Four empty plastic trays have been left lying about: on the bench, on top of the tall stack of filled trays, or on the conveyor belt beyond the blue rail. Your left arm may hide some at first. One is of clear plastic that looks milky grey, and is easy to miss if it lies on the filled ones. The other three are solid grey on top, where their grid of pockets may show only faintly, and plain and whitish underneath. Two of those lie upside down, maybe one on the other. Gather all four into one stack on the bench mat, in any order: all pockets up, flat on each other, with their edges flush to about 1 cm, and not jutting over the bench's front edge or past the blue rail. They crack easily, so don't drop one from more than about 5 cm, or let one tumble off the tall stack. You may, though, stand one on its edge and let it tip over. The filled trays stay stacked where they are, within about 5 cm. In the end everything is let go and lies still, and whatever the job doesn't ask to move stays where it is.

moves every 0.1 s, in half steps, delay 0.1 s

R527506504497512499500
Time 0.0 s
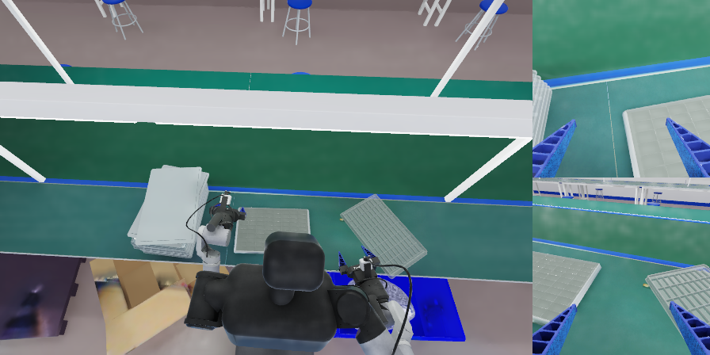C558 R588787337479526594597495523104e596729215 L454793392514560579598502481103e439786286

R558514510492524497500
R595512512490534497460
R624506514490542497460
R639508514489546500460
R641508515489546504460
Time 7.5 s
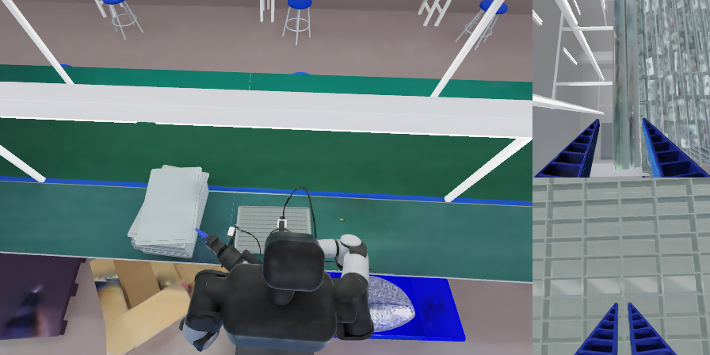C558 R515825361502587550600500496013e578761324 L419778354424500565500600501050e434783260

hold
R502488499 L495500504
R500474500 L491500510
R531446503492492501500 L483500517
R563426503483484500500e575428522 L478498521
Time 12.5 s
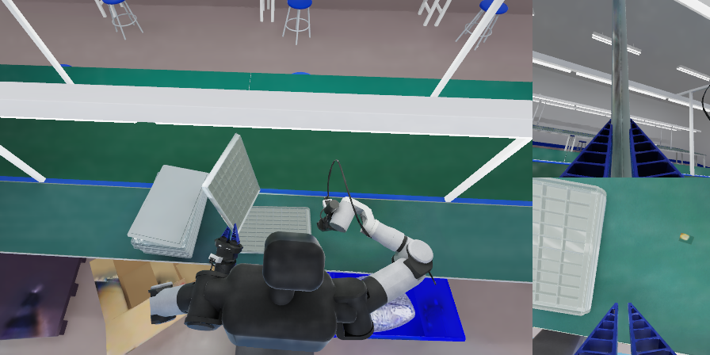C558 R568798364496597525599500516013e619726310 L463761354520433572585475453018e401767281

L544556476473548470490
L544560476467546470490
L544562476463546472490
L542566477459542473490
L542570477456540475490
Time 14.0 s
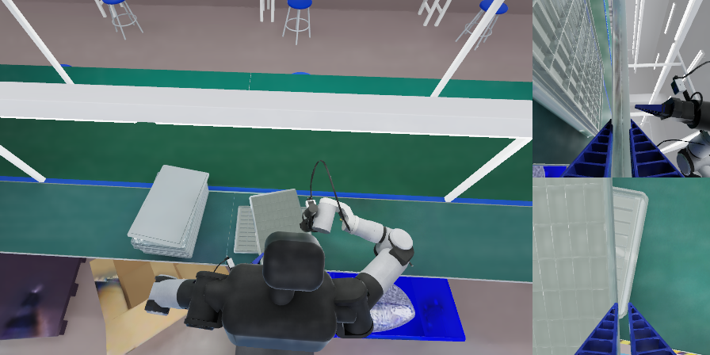C558 R541797363495597525599501517013e603733325 L493808337559499580500400499018e400765287

R370502502
R370514502e383492559
R415530503e423486535
R461538509
R492526507
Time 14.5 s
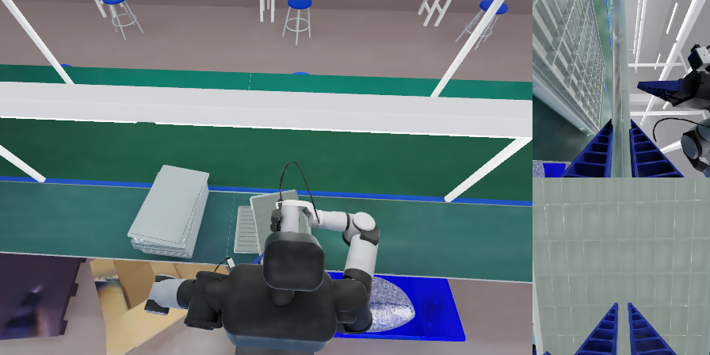C558 R515801363495597526598501518013e581734338 L493808337559500580500400500018e400765287

R499508503
R503502503
R503502503
R503500503
R503500503
hold
R502512506501502497500
R502526506
R498530501
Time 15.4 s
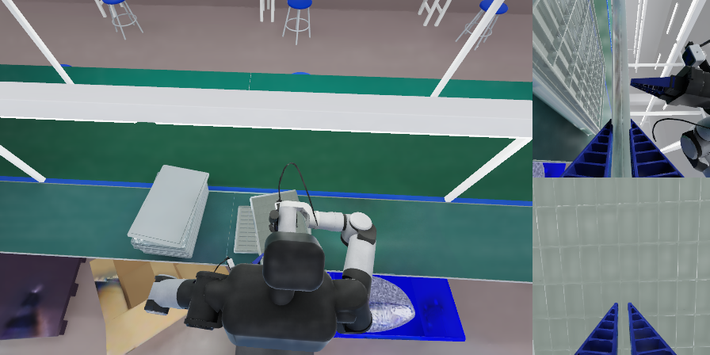C558 R515805364496596526599499517013e580736338 L493808337559500580500400500018e400765287

R499528498e496498501
R499520498e497492503
R502512499
R500506500499500498487
R500504500499500498487
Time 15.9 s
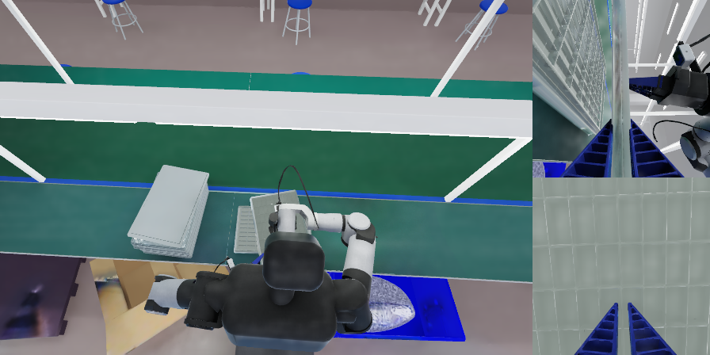C558 R515809364496597526599499517003e579736338 L493808337560500580500400500018e400765287

hold
hold
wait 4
L500498500500500500523
L500498500500500500523
L500502500500500500517
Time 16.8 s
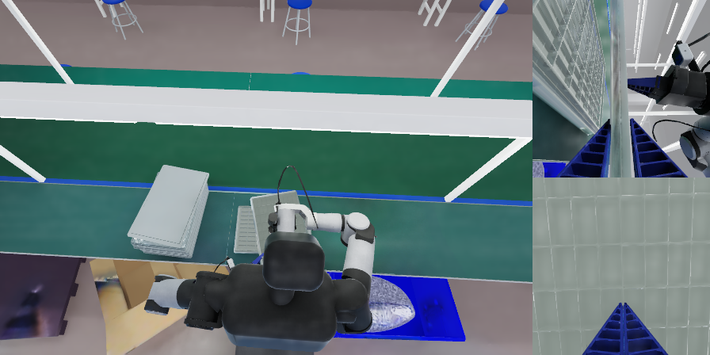C558 R515810364497597525599498517003e579736338 L493807337560499580499400500037e399764286

L499506498
L482506477
L467504455
R495502504501486502498 L451486479507488506500
R495504509501472502498e509488501 L442462512517478510500
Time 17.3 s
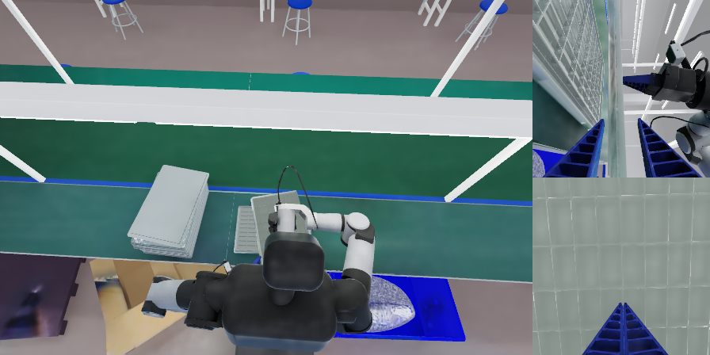C558 R514810364495597526598499522003e579736338 L487806332557498582501400497039e398763284

R495506515500456500498e513486499 L441436558524466512500
R494506522500440500498 L443422589527458515500
R492506524500436500498 L439410595528456517460
R495504526500438500498 L434410588524454518460
R492506524500438500498 L423414584519452521475
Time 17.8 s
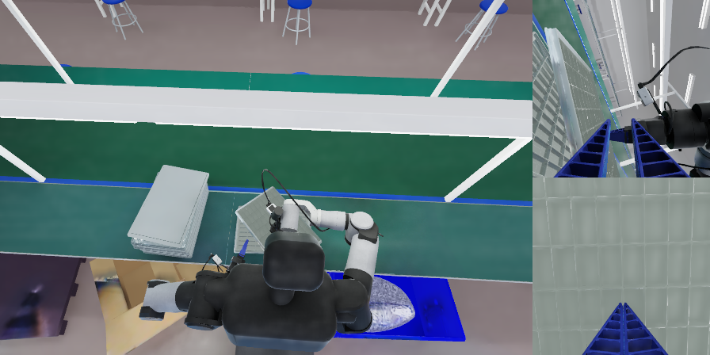C558 R512811369482596519572499570003e582734338 L470787353525483595523405477006e396761282

R495508526500438500498 L418416582514452520495
R495512521500438500498 L412420578510450524500
R495516519500438500498e487516501 L407424575504448526500
R495526510498438501498e485524500 L403432575498448529500
R498534505496440501498 L398440575494448533500
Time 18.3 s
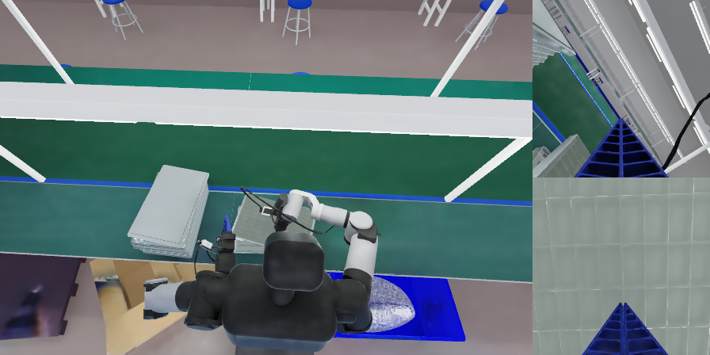C558 R510815374474596506517499598003e580734338 L446768373483479596556418492000e397761286

R500532504498468501498 L396452573485450534500
R500528500 L394460570480452531500
R501520497 L393468566476454531500
R501514497 L389478563471454531500e517508538
R500508500500500500514 L383484557464456529500e518508534
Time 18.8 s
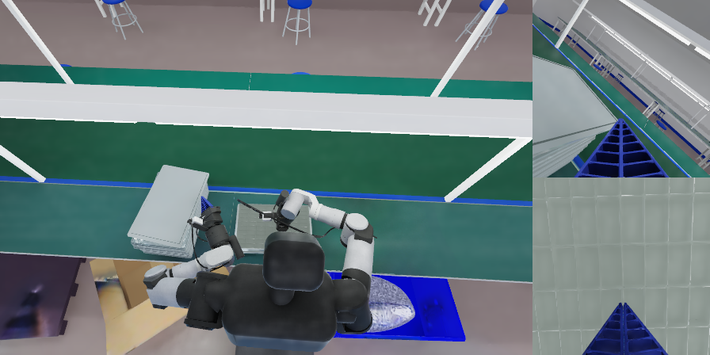C558 R510821375473596502503499600003e578738337 L417760391448488585573443537000e398760296

R499504498500500500510 L376492551460456524500
R500502500500500500506 L369492543456460519500
L366496538453462516500
L359498523450464509500e503480535
L357506513444468500500e504482533
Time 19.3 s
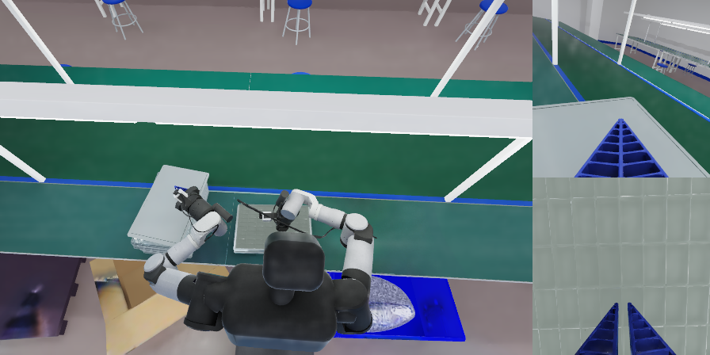C558 R510821375473596502503499600012e578738337 L384761402422511562560484579000e398754307

L358514500444474490500
L361516490444478483500
L377522482449488473500
L392530476450496462500
L414532478461506455500
